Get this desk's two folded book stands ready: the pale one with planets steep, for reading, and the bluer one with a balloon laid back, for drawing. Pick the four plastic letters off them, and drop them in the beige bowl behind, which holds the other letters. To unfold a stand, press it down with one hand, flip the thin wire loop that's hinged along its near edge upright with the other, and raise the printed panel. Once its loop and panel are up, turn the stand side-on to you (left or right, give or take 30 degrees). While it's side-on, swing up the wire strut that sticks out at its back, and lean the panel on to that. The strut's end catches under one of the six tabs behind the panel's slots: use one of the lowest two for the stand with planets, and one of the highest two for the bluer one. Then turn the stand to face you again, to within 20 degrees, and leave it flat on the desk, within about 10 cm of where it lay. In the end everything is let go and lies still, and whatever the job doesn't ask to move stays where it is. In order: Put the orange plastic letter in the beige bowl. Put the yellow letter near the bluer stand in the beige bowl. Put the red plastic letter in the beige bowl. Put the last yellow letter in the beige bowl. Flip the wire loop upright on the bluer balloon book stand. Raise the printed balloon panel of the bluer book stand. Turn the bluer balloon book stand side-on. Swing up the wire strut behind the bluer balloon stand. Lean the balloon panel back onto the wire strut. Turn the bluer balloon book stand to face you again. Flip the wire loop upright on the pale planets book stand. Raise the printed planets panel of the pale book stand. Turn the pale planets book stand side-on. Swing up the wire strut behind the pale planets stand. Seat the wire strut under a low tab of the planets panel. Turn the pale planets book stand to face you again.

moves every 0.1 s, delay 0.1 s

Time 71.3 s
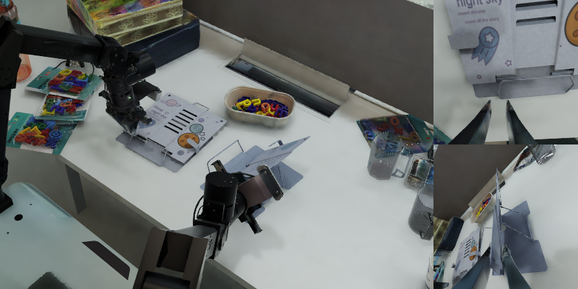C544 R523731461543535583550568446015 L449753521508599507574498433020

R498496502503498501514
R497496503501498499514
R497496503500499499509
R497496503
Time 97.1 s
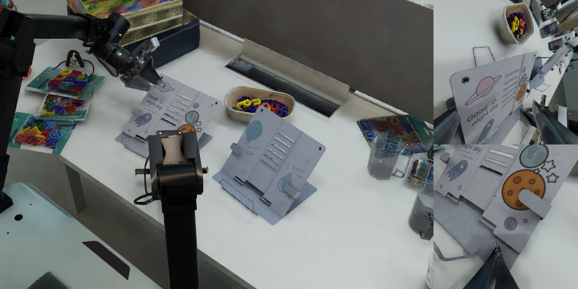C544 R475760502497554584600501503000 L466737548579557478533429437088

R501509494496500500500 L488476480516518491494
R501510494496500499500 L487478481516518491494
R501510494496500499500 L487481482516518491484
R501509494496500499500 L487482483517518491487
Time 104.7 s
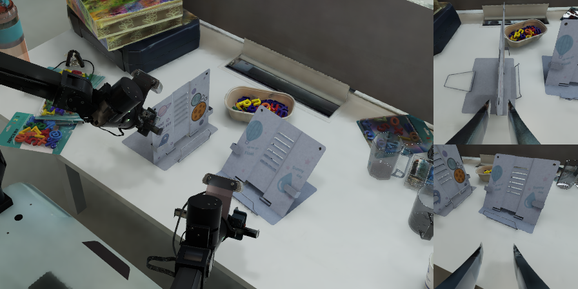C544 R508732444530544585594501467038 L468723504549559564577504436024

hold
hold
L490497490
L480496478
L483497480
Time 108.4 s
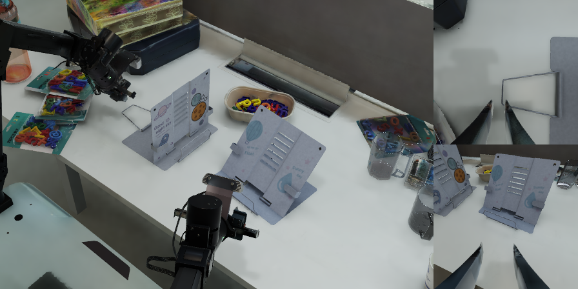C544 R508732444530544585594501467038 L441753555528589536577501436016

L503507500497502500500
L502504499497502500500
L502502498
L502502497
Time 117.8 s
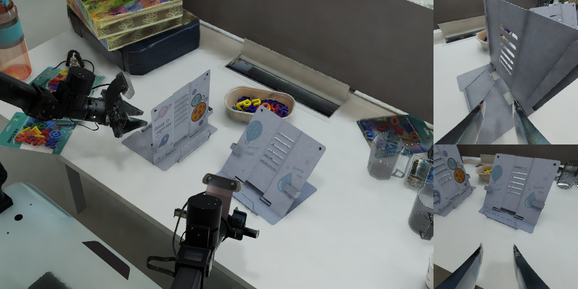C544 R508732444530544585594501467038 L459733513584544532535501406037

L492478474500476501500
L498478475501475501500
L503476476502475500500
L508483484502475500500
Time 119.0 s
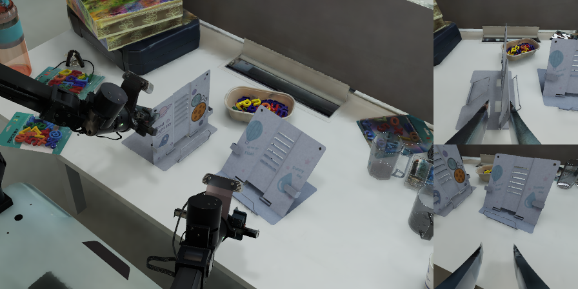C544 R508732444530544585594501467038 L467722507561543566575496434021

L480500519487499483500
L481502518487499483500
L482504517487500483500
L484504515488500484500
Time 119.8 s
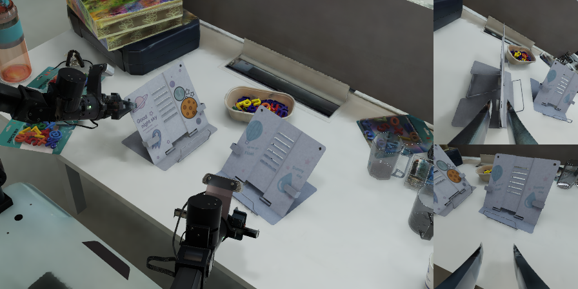C544 R508732444530544585594501467038 L453724517575537555566452442026

L480500479
L477509497504503502500
L477518517508509503500
L484516520508510502500
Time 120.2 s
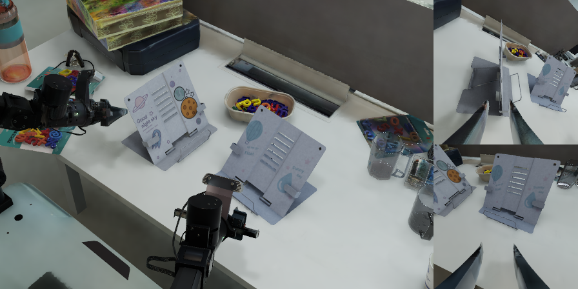C544 R508732444530544585594501467038 L446727513576537553565454440028

L496514518510514500536
L502518521511516500536
L502516519511513500523
L509513518512514500505
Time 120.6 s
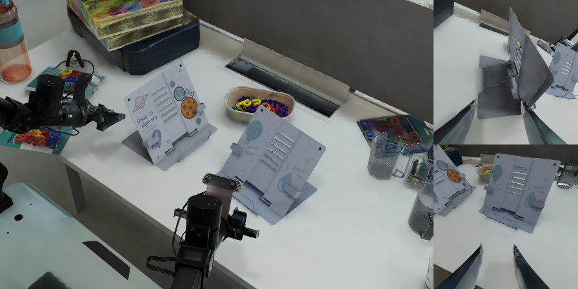C544 R508732444530544585594501467038 L443737522583535543554461426063

L514517520513515500500
L513515517511513500500
L517513515512513499500
L522516516512514500500
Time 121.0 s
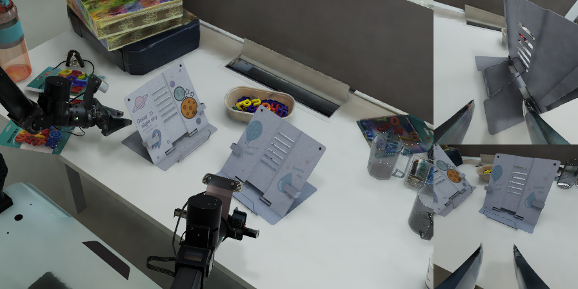C544 R508732444530544585594501467038 L448745527589532531541470414064

L519515513511512500500
L523513509512514500500
L525513507512515500500
L519510505509511501500
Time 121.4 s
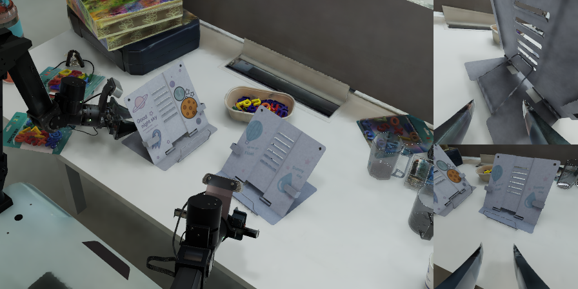C544 R508732444530544585594501467038 L455751531593530521528479406064

L517507502505506500500
L517506501503502500500
L515507501
L511502505
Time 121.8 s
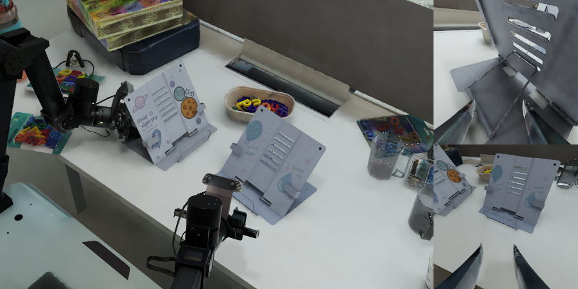C544 R508732444530544585594501467038 L463755531595529514519485403064

L508499506
L502495507
L497493508
L495492507
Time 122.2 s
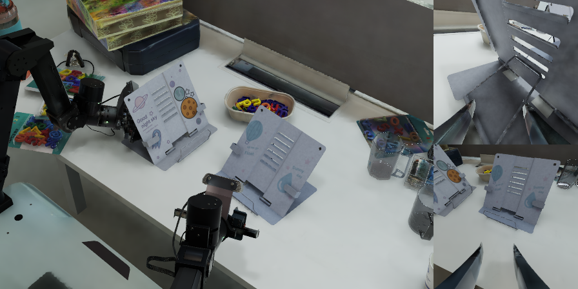C544 R508732444530544585594501467038 L464754533594529515520485403064

L494491508
L497495505
L498497503
L499497503
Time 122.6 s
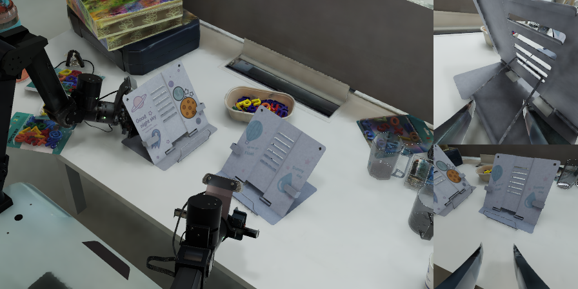C544 R508732444530544585594501467038 L463753534594529515520485403064

L499497503
L499498503
L500498503
L500498502
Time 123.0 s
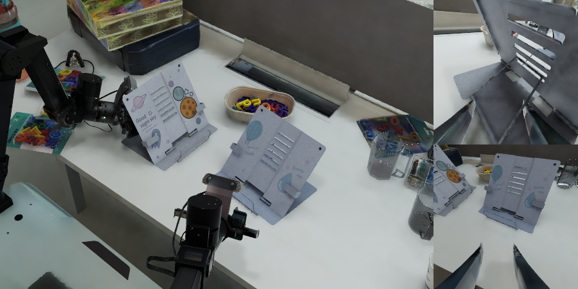C544 R508732444530544585594501467038 L463753534594529514520485403064

L500498502
L500498502
L500499502
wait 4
L500501498
L500503496
L488499494
L476495492
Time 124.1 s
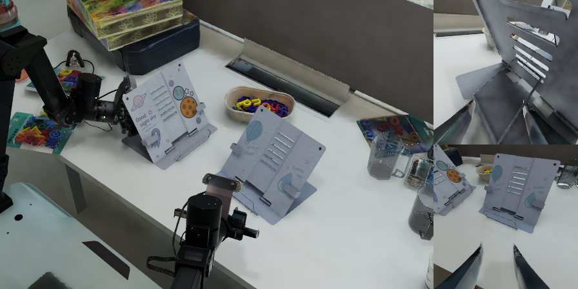C544 R508732444530544585594501467038 L462752534594529516521486403064

L471494483498499503500
L474497472496497507500
L476501467495495509500
L481502465494494510472
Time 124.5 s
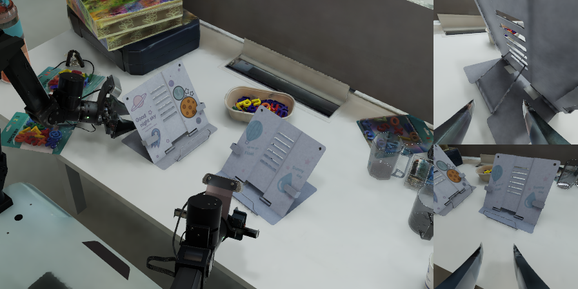C544 R508732444530544585594501467038 L452748529592532521526487404064

L486502463494493510472
L488501462494493510484
L494502463494492511500
L501502463493492511500
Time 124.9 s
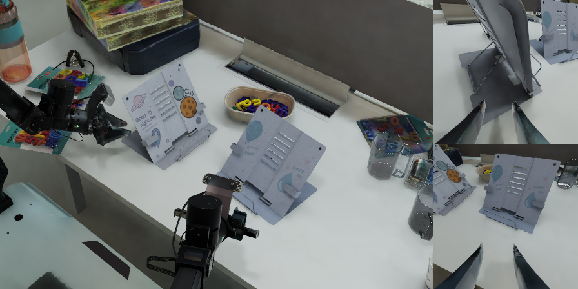C544 R508732444530544585594501467038 L448744514586543528536488408037

L503503464493492511500
L510502469493491511500
L518500473494490511500
L521499476495490511500
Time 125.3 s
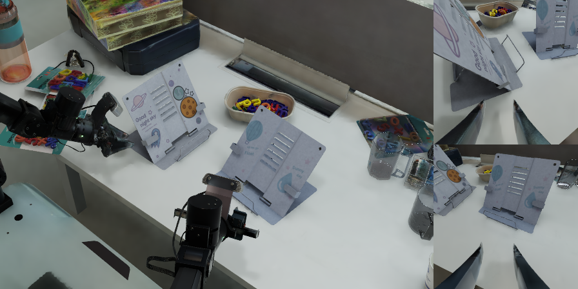C544 R508732444530544585594501467038 L454742502578554532545487412037

L524502484495490512500
L528503491495490512500
L529502494495491511500
L529504501496492511500
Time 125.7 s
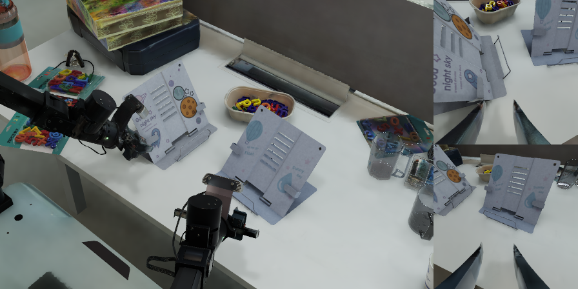C544 R508732444530544585594501467038 L467740497567564537556489418037

L530506508496492511500
L528507511496492511500
L524509515496492511500
L519512518496492511500
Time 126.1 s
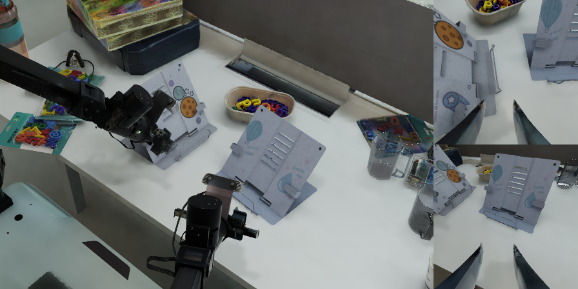C544 R508732444530544585594501467038 L480740501557572540564492423037

L514513518497493510500
L510512514498495509500
L505509508498497506500
L502510507498497506500
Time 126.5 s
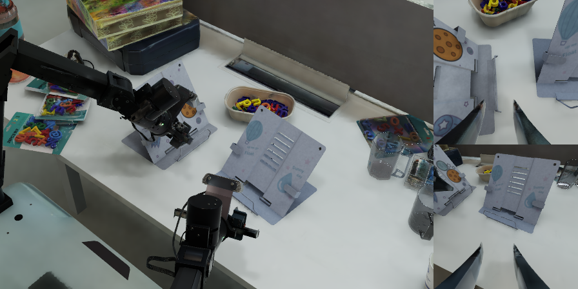C544 R508732444530544585594501467038 L486742508548577541569495428037

L502510507498496507500
L501511506498496507500
L499510505498497506500
L499509505498497506500
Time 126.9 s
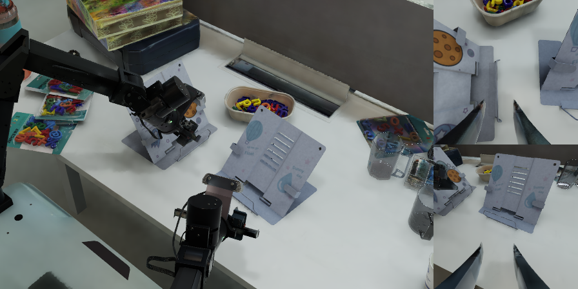C544 R508732444530544585594501467038 L488744510544580542572497431037

L500509505499497506500
L500509505499497506500
L498509504499497505500
L497507502499498504500
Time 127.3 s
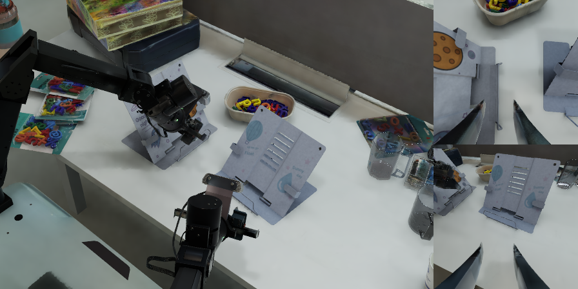C544 R508732444530544585594501467038 L490745513539582542574499433037

L496506500499499503500
L496505499
L496505499
L496505498
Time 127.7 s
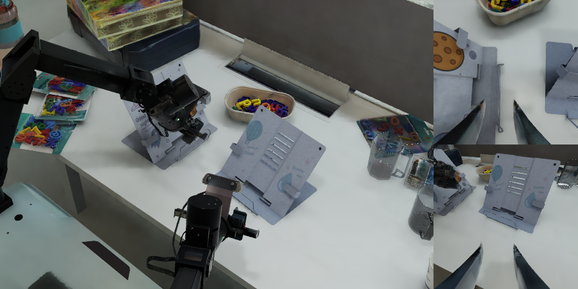C544 R508732444530544585594501467038 L489745513538582542575499434037

L497505499
L498503499
L499502499
hold
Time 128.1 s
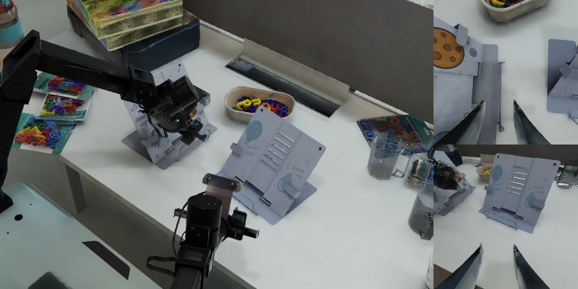C544 R508732444530544585594501467038 L489746513537583542575500434037

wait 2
L500508500
L501516499
L502517499
L503512500
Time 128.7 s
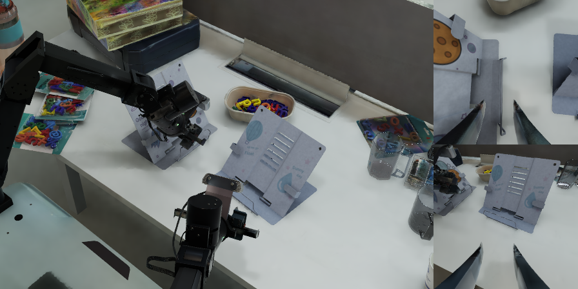C544 R508732444530544585594501467038 L488752513535584542575501434037

L504504500501500498463
L503501500501500499463
L502499500500500499478
L502499500
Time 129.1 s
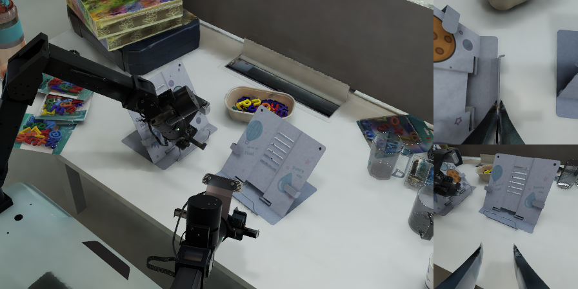C544 R508732444530544585594501467038 L488753513536583542575501434002

L502499500
L502499500
L498498496500505499498
L494497492500511499498
L490497488500518500498
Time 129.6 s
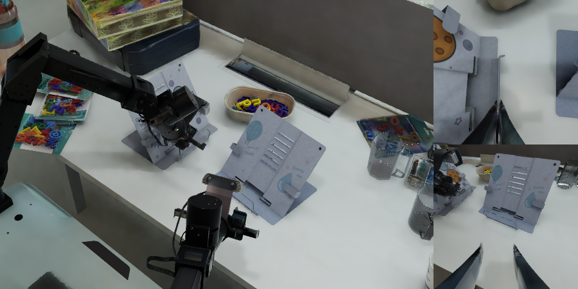C544 R508732444530544585594501467038 L487753511538583541572501431002

L488498485499522500498
L487497486499523500499
L487497486500524499499
L486497487500525499498
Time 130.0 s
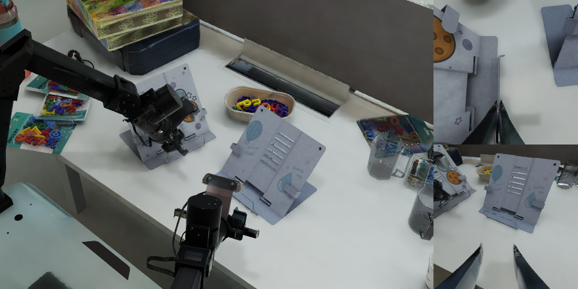C544 R508732444530544585594501467038 L481753507546584530554501416002

L486497488500525499499
L485497490500525499499
L485496491500525499499
L485496492500525498499
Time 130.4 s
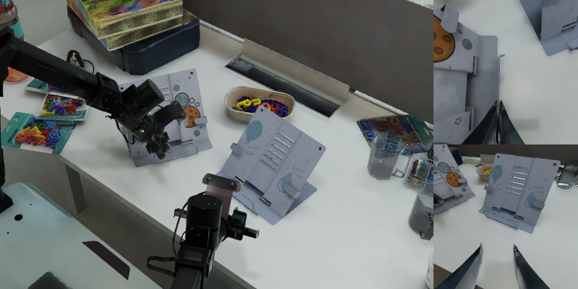C544 R508732444530544585594501467038 L474753504552584516529500404002

L484496492500525498499
L484496494499525498499
L484496495499525498499
L484496496499525498499
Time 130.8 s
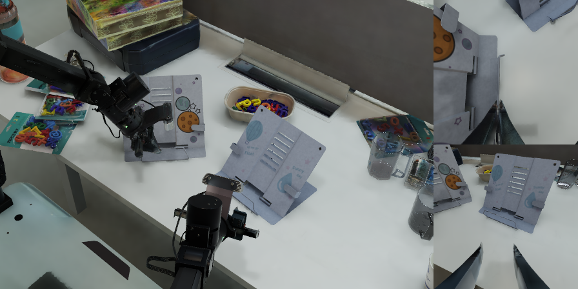C544 R508732444530544585594501467038 L468753503554584502506499400002

L484496496500526498499
L485495497499526498499
L485495498499525498499
L492496496499518497499
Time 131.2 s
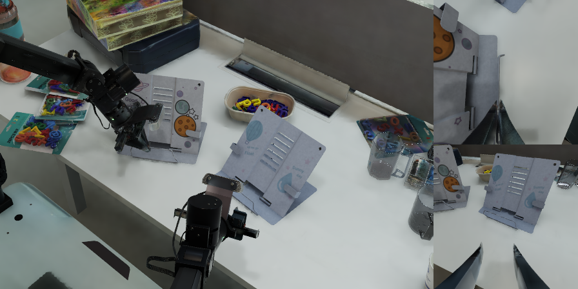C544 R508732444530544585594501467038 L460753504552584486476499403002

L494496496498516497499
L495495497498515497499
L494495498498514497499
L496495497498513497499
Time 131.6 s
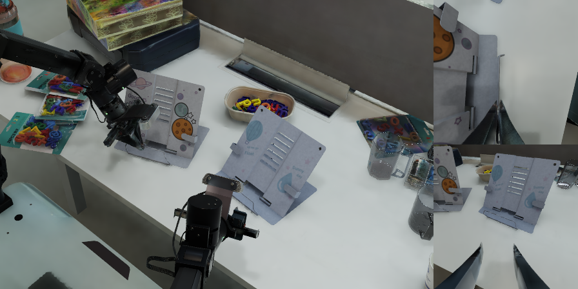C544 R508732444530544585594501467038 L456753505549585479461499408002

L497495497497512497499
L496495497497512497499
L496495497497512497499
L498495496497510497499
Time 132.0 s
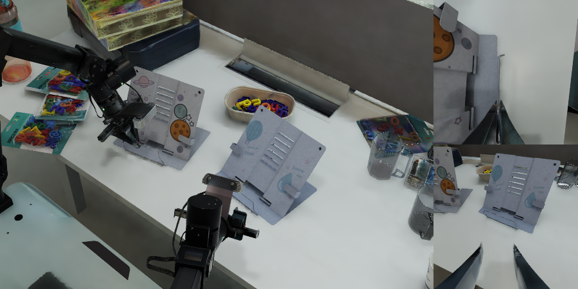C544 R508732444530544585594501467038 L454753507546585474452499412002

L500495494497506497521
L502495493497504497521
L502495494497502497514
L501496495497502498500
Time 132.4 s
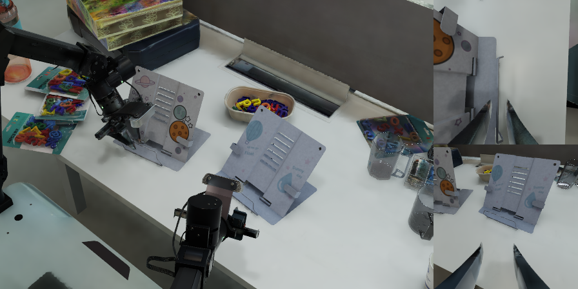C544 R508732444530544585594501467038 L454752507545584471447499415021

L501497495497502498500
L501498497
hold
hold
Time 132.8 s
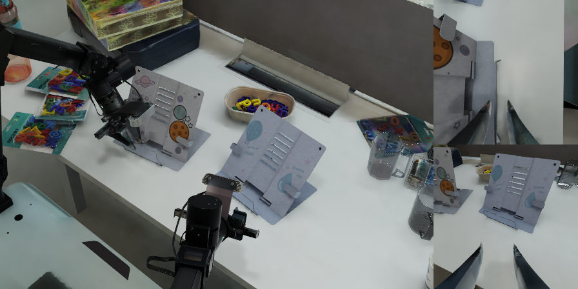C544 R508732444530544585594501467038 L454751505546583468446498416021

hold
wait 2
L500488500
L500476500
L486468494500500500529
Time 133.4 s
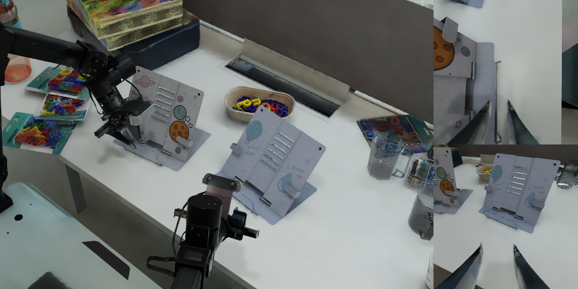C544 R508732444530544585594501467038 L454748506546582468446498416021

L472466489500500500529
L466475486500500501517
L470486487
L476492489
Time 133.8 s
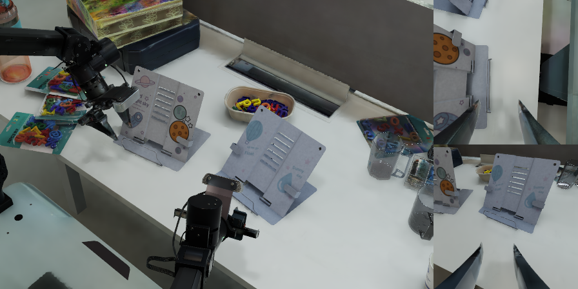C544 R508732444530544585594501467038 L444737502547582468446498416050

L481494492
L487496495
L489497495
L490497495
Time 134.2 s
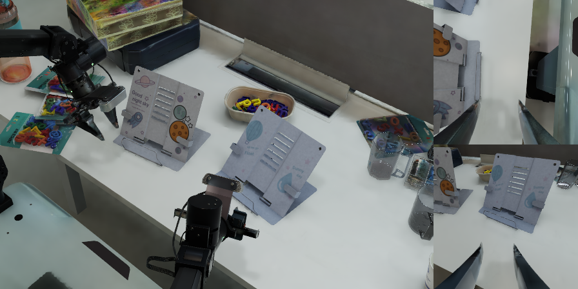C544 R508732444530544585594501467038 L439736500546583468446498416050

L491497495
L492498496
L492498496
L492498496
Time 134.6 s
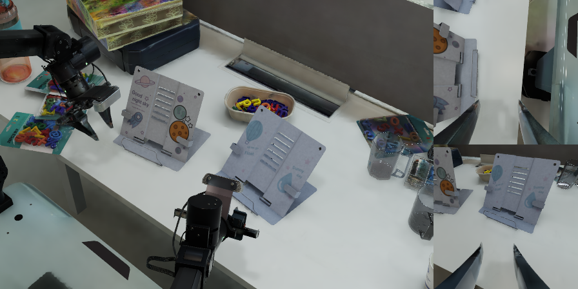C544 R508732444530544585594501467038 L436734499546583468446498416050

L492498496
L494499497
L497499498
hold
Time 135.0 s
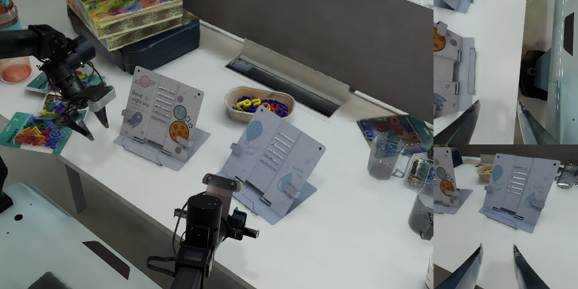C544 R508732444530544585594501467038 L434734498546583468446498416050

hold
hold
hold
hold
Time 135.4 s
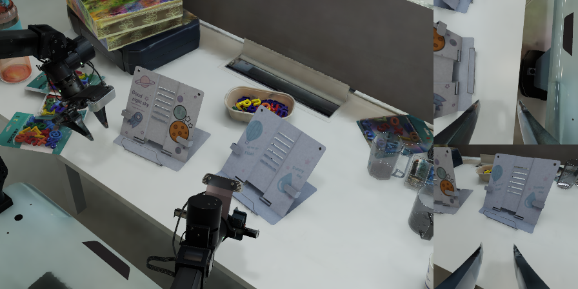C544 R508732444530544585594501467038 L434734498546583468446498416050

hold
hold
hold
hold
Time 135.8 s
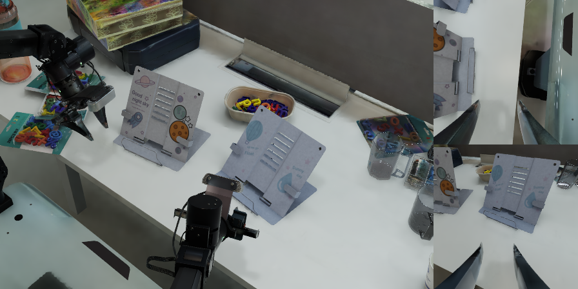C544 R508732444530544585594501467038 L434734498546583468446498416050

hold
hold
hold
hold
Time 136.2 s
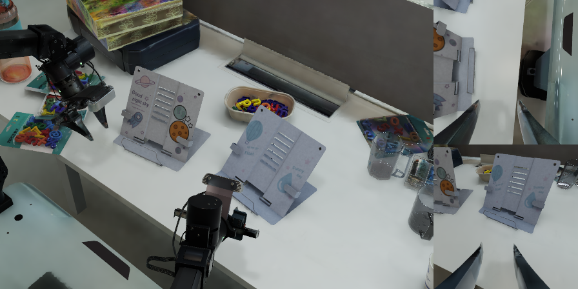C544 R508732444530544585594501467038 L434734498546583468446498416050

done
